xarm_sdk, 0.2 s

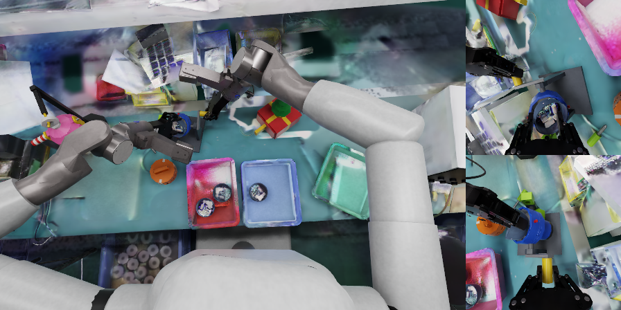R 479 113 118, -8 52 -85, 97 -14 -17, 18. L 433 209 134, 46 -31 -83, -75 37 -55, 40. Camera 138 3 855, 27 4 -96, 1 -100 -4
right.set_servo_cartesian([478.7, 113.0, 117.7, -168.4, -29.6, 75.8])
right.set_gripper_position(218)
left.set_servo_cartesian([433.3, 209.2, 133.7, -146.5, -3.8, -118.4])
left.set_gripper_position(480)

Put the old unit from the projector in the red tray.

right.set_servo_cartesian([478.5, 113.7, 117.3, -168.5, -29.6, 76.0])
right.set_gripper_position(0)
left.set_servo_cartesian([430.3, 209.2, 130.3, -147.2, -4.0, -118.4])
left.set_gripper_position(0)
